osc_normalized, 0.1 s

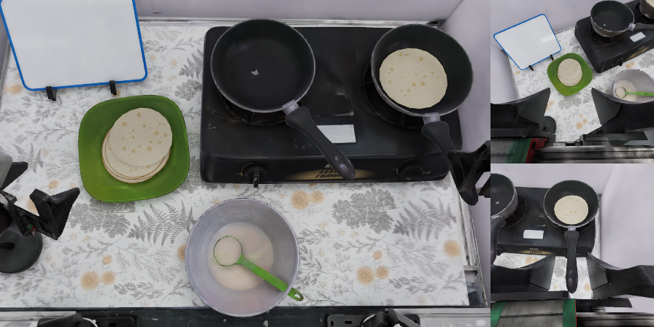R 322 -411 275, 88 7 -48, 8 -100 0, 62. L 270 283 296, 82 -38 -43, -42 -91 0, 92. Camera 145 -3 852, 26 -3 -96, -1 -100 3

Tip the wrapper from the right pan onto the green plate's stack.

[-0.004, -0.016, -0.003, 0.000, 0.000, 0.000, -0.35, 0.000, 0.000, 0.000, 0.000, 0.000, 0.000, -1.00]
